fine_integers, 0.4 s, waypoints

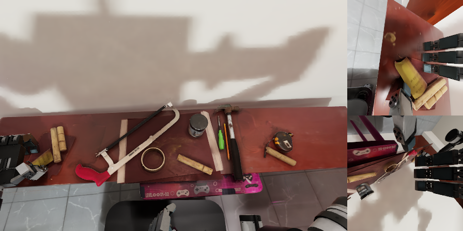R 223 21 103, 85 29 -45, -30 -44 -85, 28, tips -111 -68 128, -100 -101 128, -76 -118 128, -53 -137 120. L 424 483 13, -1 0 -100, 67 74 0, 65, tips -112 58 136, -124 131 137, -98 149 137, -75 170 129. Base. Camera 226 22 734, 49 -6 -87, -2 -100 6
22345,2121,10337,-19520,9674,-9526,2782,-11128,-6843,12807,-10015,-10079,12827,-7566,-11836,12768,-5291,-13677,11987,42394,48309,1313,-11234,-29249,6,6471,-11158,5819,13591,-12359,13137,13669,-9762,14934,13677,-7458,16960,12914,0,0,0

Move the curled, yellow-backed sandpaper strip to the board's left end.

22381,2167,10375,-19497,9681,-9523,2718,-11158,-6851,12796,-10007,-10073,12845,-7556,-11824,12768,-5280,-13659,11972,42172,47990,-112,-10594,-29495,31,6384,-10889,5962,13516,-12388,13118,13363,-9804,14946,13456,-7446,16944,12914,0,0,28
